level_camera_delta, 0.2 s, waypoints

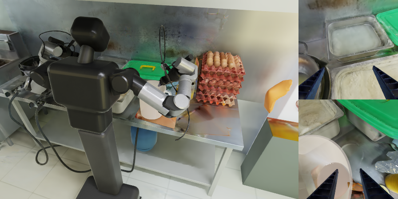R 83 680 1057, -49 69 53, 79 8 61, 45. L -524 610 1330, 40 54 74, 87 3 -49, 103. Camera 886, 0 61 79, 100 0 0

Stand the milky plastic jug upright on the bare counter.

R499503499500500500455
